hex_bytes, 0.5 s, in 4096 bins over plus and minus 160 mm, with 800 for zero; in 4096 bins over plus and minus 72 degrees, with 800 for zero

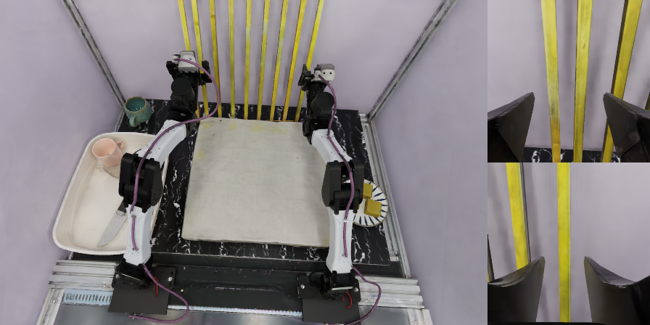R 260 664 773, 0 -39 92, 100 -2 -1, 45. L -163 648 766, -1 -25 97, 100 -3 0, 82. Camera 985, 2 87 49, 100 -2 0

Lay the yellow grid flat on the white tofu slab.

80B81280280080080080B7FD7FF7FC800800800106
